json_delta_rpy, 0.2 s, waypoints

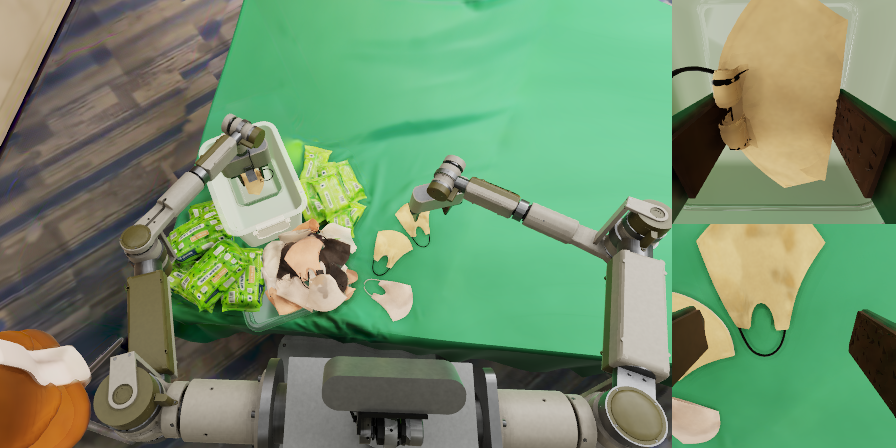R 528 -194 97, 0 -1 -100, 26 -96 1, 84. L 650 352 54, 0 0 -100, -43 90 0, 57. Camera 43 57 1278, 35 2 -94, 3 -100 -1

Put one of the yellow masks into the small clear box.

{"right": {"position": {"x": 0.1, "y": -0.2, "z": -0.1}, "rotation": {"roll": 0.2, "pitch": 0.0, "yaw": 0.1}}, "left": {"position": {"x": -1.8, "y": -0.8, "z": -17.3}, "rotation": {"roll": 0.1, "pitch": -0.1, "yaw": -0.1}, "grip": 0.61}}
